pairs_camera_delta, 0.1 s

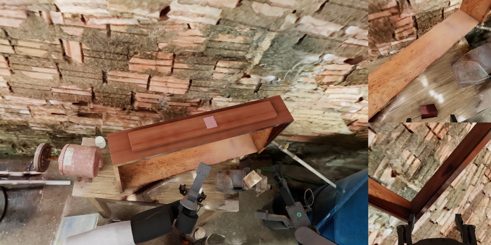R 339 175 983, -36 -90 24, -43 -7 -90, 70. L 37 276 1063, 12 -3 99, 92 39 -10, 69. Camera 1179, 13 -48 -87

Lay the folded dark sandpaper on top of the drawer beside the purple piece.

R: position x=+0 y=+0 z=+0 | L: position x=-3 y=+16 z=+14 rotation rx=+0.5 ry=-1.8 rz=-2.3 grip=+1
